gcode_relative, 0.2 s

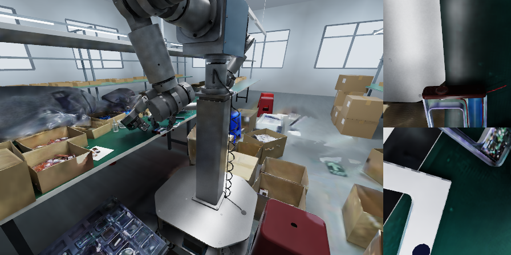R 355 -30 21, 6 0 -100, -97 23 -6, 65, tips -106 -37 152, -142 -110 148, -114 -125 150, -52 -80 41, -35 -101 42. L 376 68 74, -47 -50 -73, 63 39 -67, 74, tips -108 44 149, -136 119 147, -114 139 148, -46 83 41, -29 104 40. Camera -275 735 401, 45 -81 -37, -88 -48 0

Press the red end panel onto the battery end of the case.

T1 G91 G1 X0.0 Y0.0 Z0.0 A0.0 B0.0 C0.0 S61.8
T2 G91 G1 X-0.2 Y-1.0 Z0.1 A-0.3 B0.5 C-0.2 S72.2
